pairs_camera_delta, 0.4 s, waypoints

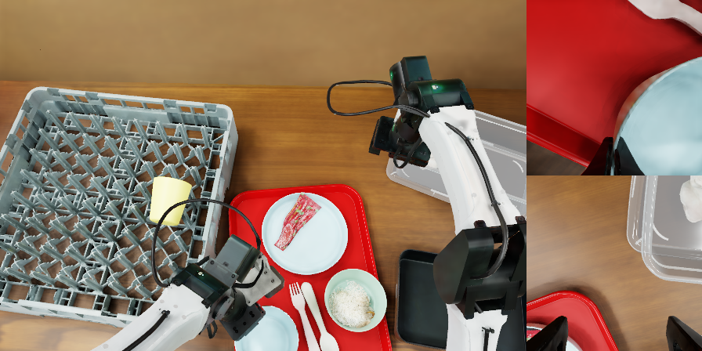R 263 -44 846, 6 28 96, 95 28 -14, 60. L -28 265 803, 31 44 84, 62 58 -53, 4. Camera 891, -2 -45 -89

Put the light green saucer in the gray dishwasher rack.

R: position x=-120 y=+51 z=-22 rotation rx=-7.4 ry=+2.2 rz=+12.6 grip=+1 | L: position x=-14 y=-84 z=-115 rotation rx=+3.8 ry=-1.1 rz=-5.8 grip=-4
